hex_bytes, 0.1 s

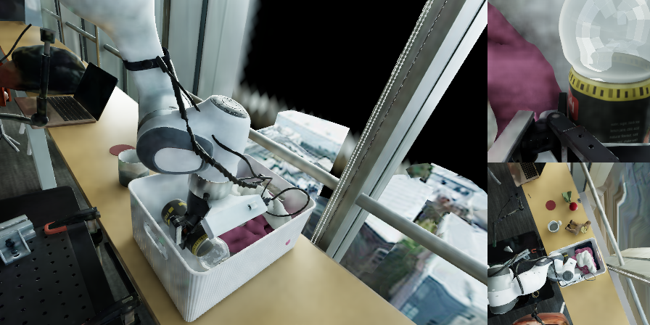R -19 454 412, -7 99 9, -74 1 -68, 68. Camera 512, 10 48 87, 98 -21 0

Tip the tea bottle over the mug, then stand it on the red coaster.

7D67E96FF800800800B07
